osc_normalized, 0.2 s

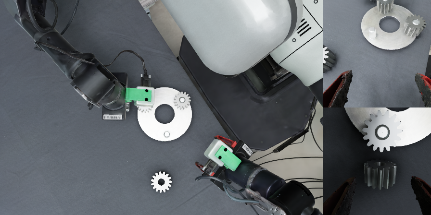R 282 -65 55, -10 8 -99, 59 81 1, 61. L 176 155 84, 24 -68 -70, -95 -32 -1, 67. Camera 290 127 1012, -9 -13 -99, -83 55 0

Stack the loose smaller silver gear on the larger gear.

[-0.001, -0.009, -0.116, 0.000, 0.000, 0.000, -0.35, 0.000, 0.000, 0.000, 0.000, 0.000, 0.000, -0.49]
